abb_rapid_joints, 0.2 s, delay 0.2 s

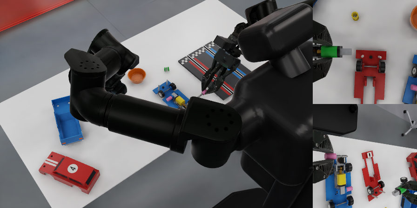R joints -76 -66 104 -112 -40 11 38, 356 -112 103, -4 68 -73, 100 5 -1, 12. L joints -100 36 -117 -94 59 59 -28, 480 204 86, 4 -4 -100, -95 -31 -3, 24. Camera -280 566 1170, 51 -36 -78, -59 -81 -1
T_ROB_R: MoveAbsJ [-75.9,-66.4,104.0,-111.9,-40.4,11.2,37.8], vmax, fine, tool0;
T_ROB_R: g_MoveTo 12.3;
T_ROB_L: MoveAbsJ [-99.5,36.3,-117.2,-93.8,59.1,58.8,-27.8], vmax, fine, tool0;
T_ROB_L: g_MoveTo 23.9;

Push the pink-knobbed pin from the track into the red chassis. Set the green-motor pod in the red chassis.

T_ROB_R: MoveAbsJ [-74.9,-57.4,100.3,-105.7,-42.4,12.9,38.1], vmax, fine, tool0;
T_ROB_R: g_MoveTo 0.0;
T_ROB_L: MoveAbsJ [-94.7,35.7,-107.8,-93.7,72.9,68.6,-12.3], vmax, fine, tool0;
T_ROB_L: g_MoveTo 12.2;
